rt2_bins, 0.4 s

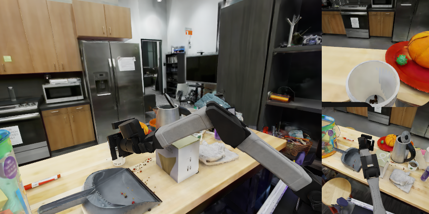R 610 292 66, 95 0 -30, -1 -100 -3, 72. Camera 5 548 449, 74 -62 -27, -65 -76 -4

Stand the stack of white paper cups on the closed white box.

0 136 128 127 128 128 127 0
